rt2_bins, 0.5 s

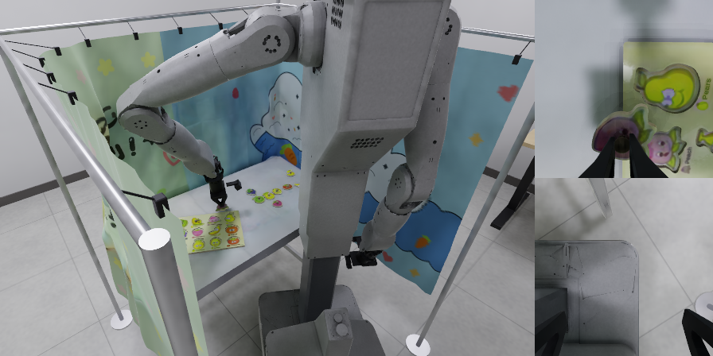R 85 -210 -210, 39 0 -92, 0 -100 0, 89. L 272 395 59, 6 -12 -99, -99 -8 -5, 11. Base. Head 17 69. Camera -868 325 968, 82 -10 -56, -12 -99 0

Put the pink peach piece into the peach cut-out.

0 128 128 128 128 128 128 3 117 138 122 129 128 128 255 128 128 128 128 128
